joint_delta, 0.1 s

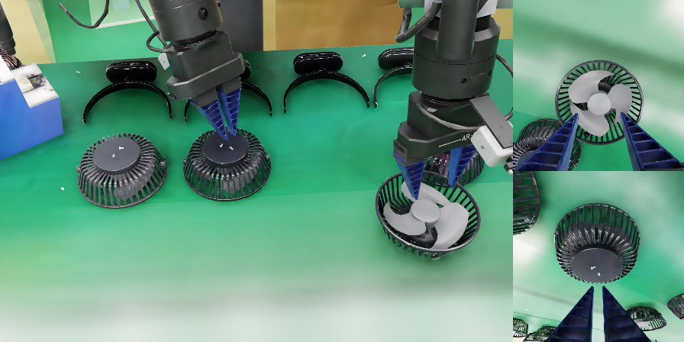R joints -41 -22 38 -103 -28 87 110, 407 -17 85, 28 18 -94, -58 81 -2, 13. L joints -68 39 -48 -49 58 73 49, 551 261 95, 26 8 -96, 30 -95 0, 57. Camera 972 -6 624, -67 4 -75, 7 100 -1

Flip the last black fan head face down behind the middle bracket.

R500500500500500500500499 L499479497530485491456501
